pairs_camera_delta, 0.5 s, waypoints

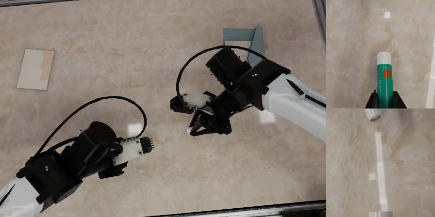R 80 52 665, -57 54 62, -1 -76 65, 18. L -94 103 674, 45 -7 89, 26 96 -6, 18. Camera 752, -2 -25 -97

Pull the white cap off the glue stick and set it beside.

R: position x=-14 y=+4 z=-3 rotation rx=+2.7 ry=-9.2 rz=-1.4 grip=-14 | L: position x=+20 y=-6 z=-6 rotation rx=+5.4 ry=+10.2 rz=+0.6 grip=-14
